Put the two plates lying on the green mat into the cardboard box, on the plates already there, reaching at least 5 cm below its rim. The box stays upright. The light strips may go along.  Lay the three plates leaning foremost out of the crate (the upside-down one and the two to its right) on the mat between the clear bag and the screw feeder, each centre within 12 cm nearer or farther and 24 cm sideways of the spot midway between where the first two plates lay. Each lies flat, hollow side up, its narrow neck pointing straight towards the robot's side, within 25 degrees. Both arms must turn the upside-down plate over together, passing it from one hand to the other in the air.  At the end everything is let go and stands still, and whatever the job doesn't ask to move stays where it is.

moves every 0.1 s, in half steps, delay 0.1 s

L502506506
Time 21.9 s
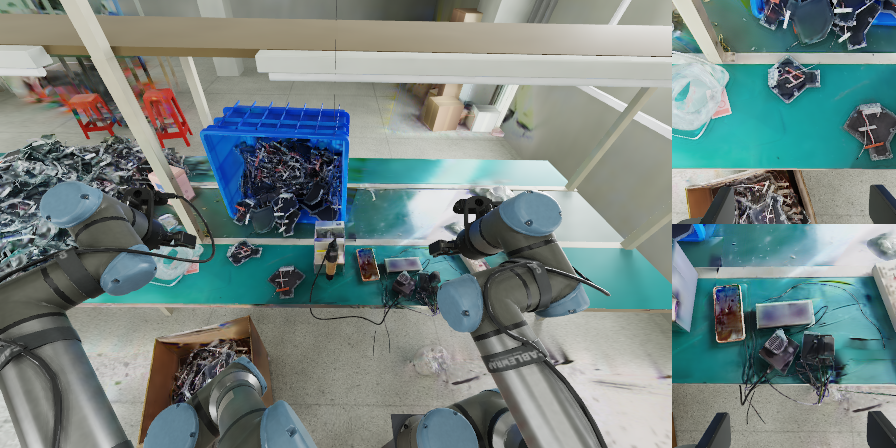C545 R582643364499589545600499502088 L399641364500588548600499503087

L505526520494500496500
L513556543489498489500
L528590566481496485500
L547618581477496485500
L571646588471496486500
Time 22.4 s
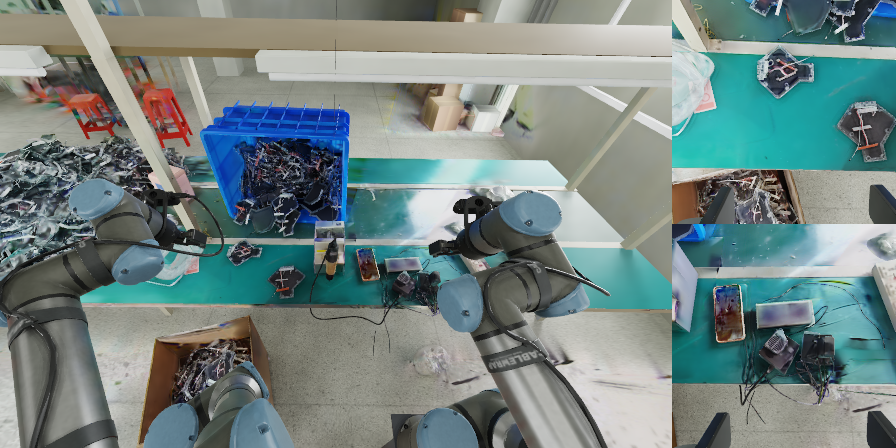C545 R582643364499589545600499502088 L402652373505591541600493505087

L597670588467496488500
L621688578464494494500
L641698559466494500500
L652700533468494504500
L652692509471496508500
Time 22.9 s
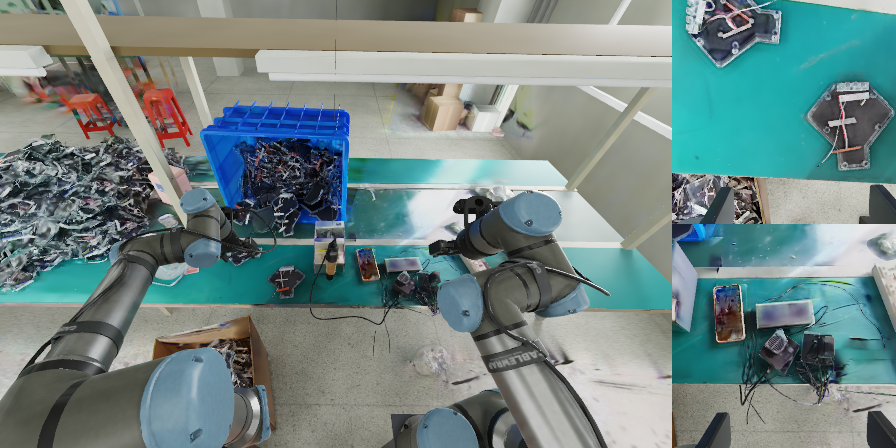C545 R582643364499589545600499502088 L428692390509598517599489511087

L639674488475496511500
L618646477481498513500
L590612473487498509500
L555570479492500507500
L523532489
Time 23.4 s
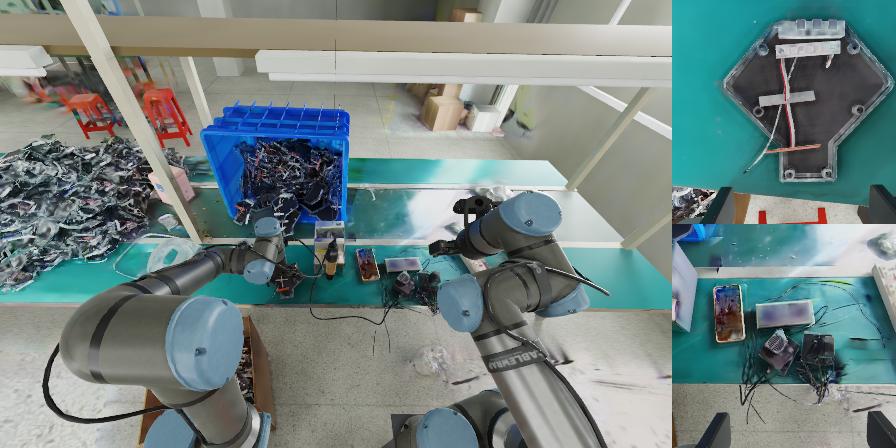C545 R582643364499589545600499502088 L455726387501600501599499515087

L504508498
hold
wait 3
L500526500
L502572498
L502592494
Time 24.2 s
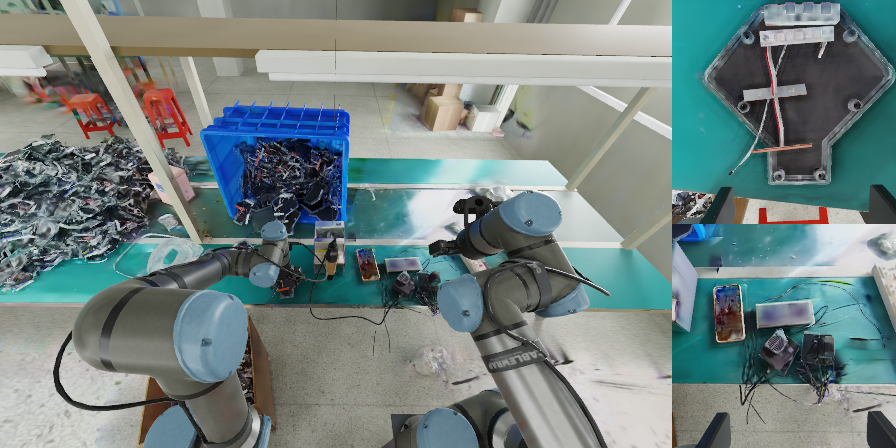C545 R582643364499589545600499502088 L457731387500600500599500515087

L502560494
L502518498
hold
hold
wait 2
L502502498502500500484
